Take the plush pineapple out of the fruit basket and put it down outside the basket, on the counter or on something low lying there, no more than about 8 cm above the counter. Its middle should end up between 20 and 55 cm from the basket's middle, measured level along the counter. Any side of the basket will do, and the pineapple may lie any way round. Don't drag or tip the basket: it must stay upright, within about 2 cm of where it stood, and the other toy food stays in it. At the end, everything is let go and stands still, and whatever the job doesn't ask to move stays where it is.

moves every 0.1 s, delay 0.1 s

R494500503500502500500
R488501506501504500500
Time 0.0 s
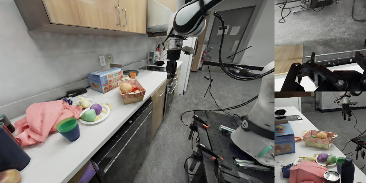C527 R549554389494598480446480418088e635449325

R470502515502510500500
R454502522503516499500
R436503530504521499500
R425505535504524498500
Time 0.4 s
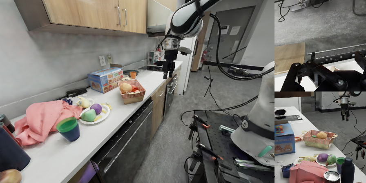C527 R543554393492598484438482423088e630449327

R418507539504526498500
R416508541504527498500
R415508543504528498500
R415507543504528499500
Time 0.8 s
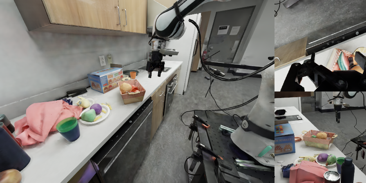C527 R523555403490599491421487440088e615451335

R414507543504528499500
R414506543504528499500
R417506541504527499500
R420507540504526498500
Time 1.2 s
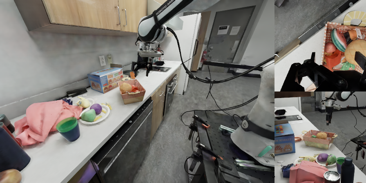C527 R500557414489599499407490464088e597459342

R433506534503522497500
R444505530503519497500
R459503524503514497500
R470501519502511497500
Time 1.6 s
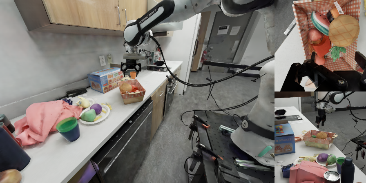C527 R481559423490599504402490484088e583470348

R482499512501507497500
R490498508501504498500
R495497504501502498500
R498498502
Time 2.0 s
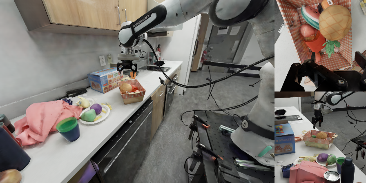C527 R475560427490599506401491490088e577476351

R499498501
hold
hold
hold
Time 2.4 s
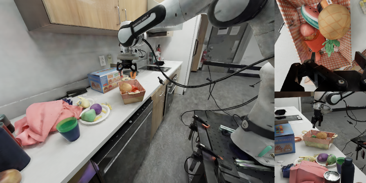C527 R475559427491599506401492490088e576476351

hold
hold
hold
hold
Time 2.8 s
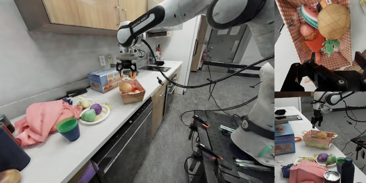C527 R475559427492599507401493491088e576477351

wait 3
R500506500
R499513501
R496528503
R493542505
R491549507
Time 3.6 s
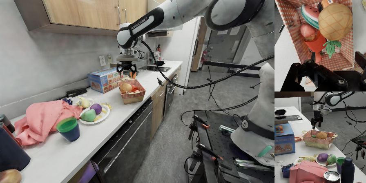C527 R475561427493600506401494491088e575478351

R489552507
R490546506
R490539504499500503500
R491528502499500504500
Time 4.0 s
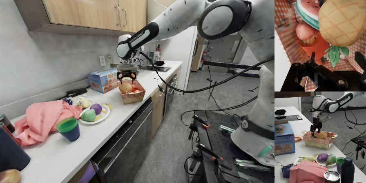C527 R474578429496600508400497491088e571484353

R490521501499500504500
R490514501499500505500
R490511500498500505500
R491507500498500505460
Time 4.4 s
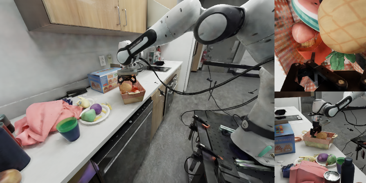C527 R474584429497600508400497491088e569487354

R491504500498500504460
R492502501498500504460
R492502500498500504460
R493502500498500504460
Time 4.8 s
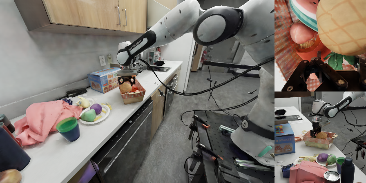C527 R473585429497600508400497491060e568488354

R493502500498500504460
R494502500499500504460
R495502501499500503460
R497501500500499502460
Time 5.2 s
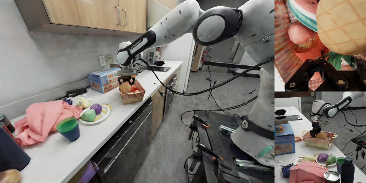C527 R472585429494600507400495492050e569488355

hold
hold
hold
hold
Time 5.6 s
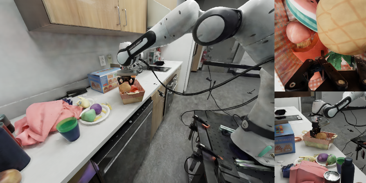C527 R471586430493600507401493492050e569488355

hold
hold
hold
R502500499
R502500499
R502500499
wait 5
R502495500
R504490500
R508478502
R512466503
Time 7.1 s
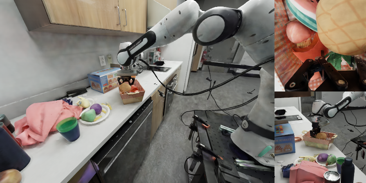C527 R471585430493599507401493491050e569488355

R518450507
R524440508
R525443508
R524451508
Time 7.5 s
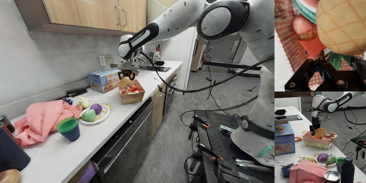C527 R474573432491599508401491491050e572483354

R518470504498500497490
R513486502499500497490
R509496500499500497490
R507500500500500497490
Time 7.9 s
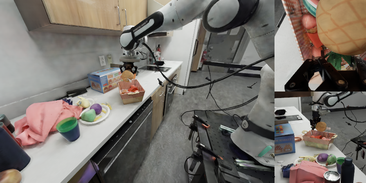C527 R477563434490599507401491491050e576479354

R507499500
R506498500
R505497500
R504497501
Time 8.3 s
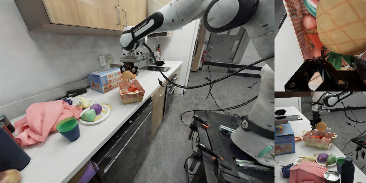C527 R478564434491599506401492491050e576479354

R503496502
R502496502
R500497502
hold
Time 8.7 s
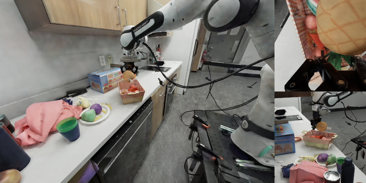C527 R479563434493600506401493491050e576479354

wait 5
R499502500
R499502500
R499502501
R499502501
R499502501
R503502507
R507501513
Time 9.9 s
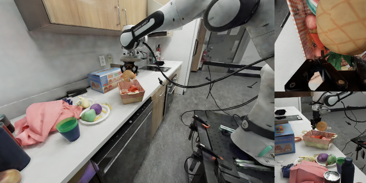C527 R479563434493600507401493491050e576479354

R518500527501502500490
R526499540502503500490
R536499555503505501490
R543499565504505501490
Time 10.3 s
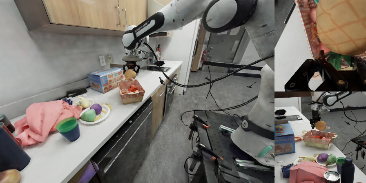C527 R485563441494599509400495495050e577479356

R545501571505505502490
R544502573506505502490
R542507573506505502490
R541511572506505502490
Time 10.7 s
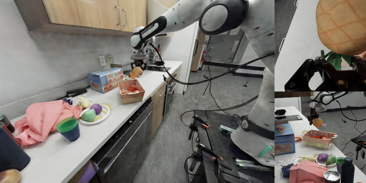C527 R501563461496599513400496504050e580480362

R539519571506505502490
R537526571506505503490
R532538565506505503490
R527547559506505503490
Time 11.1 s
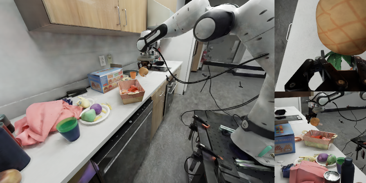C527 R516567481499598519401497513050e582485369

R518553546505502504490
R510555535503500504490
R502550523502499504490
R498544516501498504490
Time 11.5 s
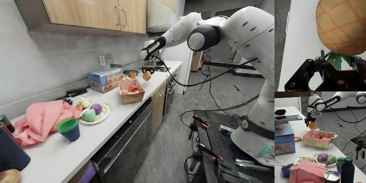C527 R524581493501597523402497518050e582493375

R494533512501497505490
R493525509500497505490
R494517508500497505490
R494512507500497505490
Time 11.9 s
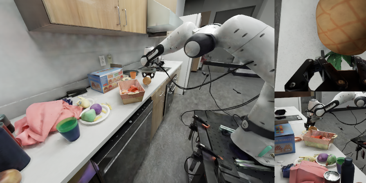C527 R525594495502597524402498518050e580500378

R495507507500498506490
R495504506500498506490
R495503506500498506490
R496503505500497505490
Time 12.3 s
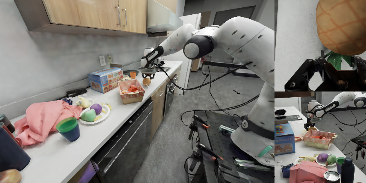C527 R525596496502597524402497518050e580502379

R496503505500497505490
R496503505500497505490
R497503504499498504490
R499503502499499503490
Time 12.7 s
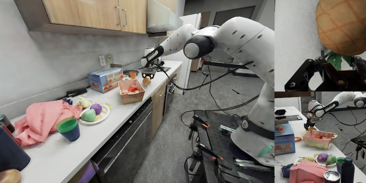C527 R524596497499597524402495517050e580502379

R499502501
R499501500
hold
hold
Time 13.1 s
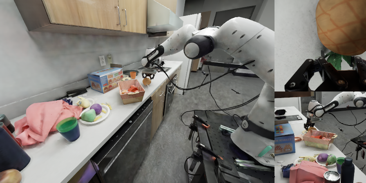C527 R524597497497597524402493516050e581502380

hold
R499500499500500500538
R499499499500500500538
R500499499500500500538
R500498499500500500530
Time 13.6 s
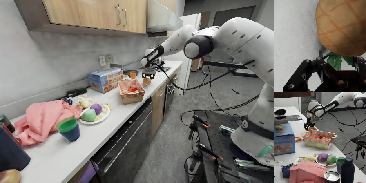C527 R524597497497597524402493516058e581502380

R501490498500500500520
R501483496500500500511
R503465490
R506447483
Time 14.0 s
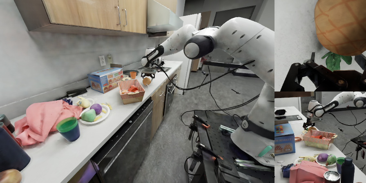C527 R523596497496597524402492516088e581502380

R511433472
R519427461498501498500
R523437457497501497500
R526451457497501496500
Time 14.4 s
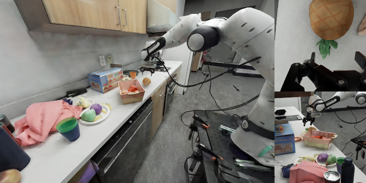C527 R521578496493596527402489515088e582493376

R525472465496501495500
R523488473497501495500
R521498480497501495500
R519501484498501496500
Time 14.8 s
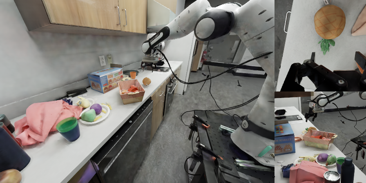C527 R523569490493596526402489515088e585483370

R517499487498501496500
R515496488499501496500
R512495489499501497500
R509497490
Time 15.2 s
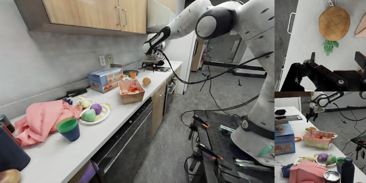C527 R525569488495597525402491515088e585482369

R506500492
R504502496
R502503499
R500503502
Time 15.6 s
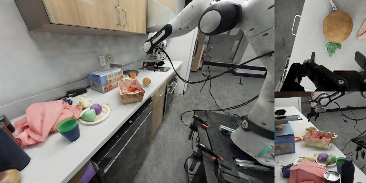C527 R528568485497597524401493516088e586479367

R498501503
R498500503
R498500503
R498500503
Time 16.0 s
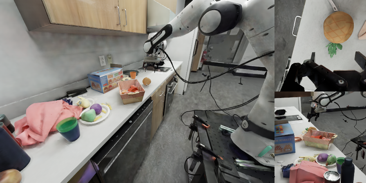C527 R528568485497597524402493516088e586479367

R498500503
R498500503
R498500503
R498500503
R498500503
R498501503
R499502503
R499502502
R500502502
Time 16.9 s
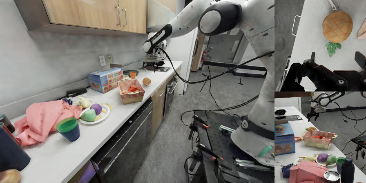C527 R527568486497597524402493516088e586479367

hold
hold
hold
hold
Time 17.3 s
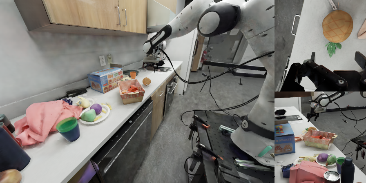C527 R527569486497597524402493516088e586480367

hold
hold
hold
hold
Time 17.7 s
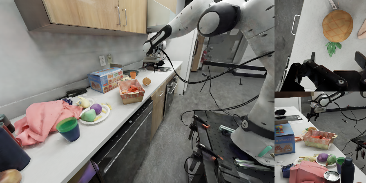C527 R527569486497597524402493516088e586480367

done
